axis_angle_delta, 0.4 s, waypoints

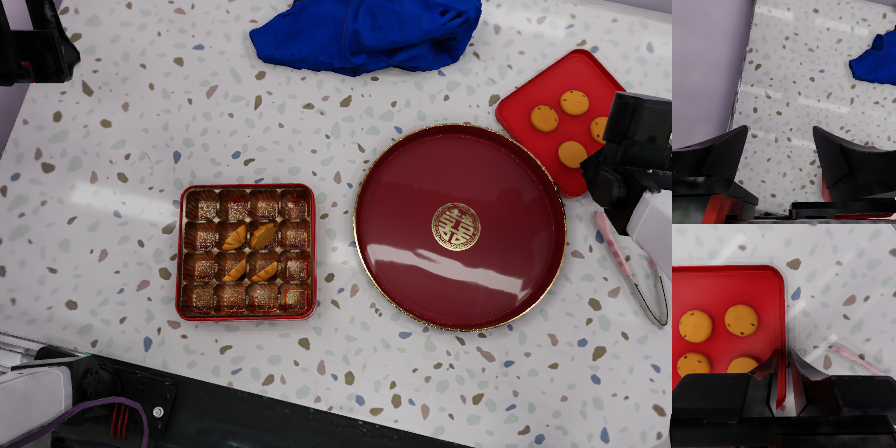R 466 -329 21, 52 -48 -71, -67 -74 1, 17. L 370 416 219, 68 15 -71, 22 -98 0, 89. Camera 145 19 735, 21 4 -98, 22 -97 1

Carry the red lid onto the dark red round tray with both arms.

right position: 0.0 0.2 -0.5; rotation: 0.30 0.64 0.71 0.8; gripper: 0.0
left position: 0.0 0.0 0.0; rotation: -0.65 0.10 -0.75 0.1
